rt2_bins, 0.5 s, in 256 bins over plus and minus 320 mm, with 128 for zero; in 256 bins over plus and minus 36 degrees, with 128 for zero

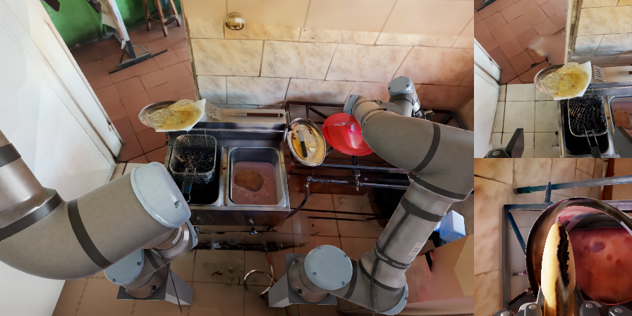R 579 -805 1025, 1 -67 -74, -1 74 -67, 28. L 413 324 1571, 48 -1 -88, -3 -100 -1, 87. Camera -145 -25 1835, 56 0 -83, 2 -100 1

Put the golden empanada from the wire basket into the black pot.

0 128 128 125 124 128 128 174 128 128 128 128 128 128 1
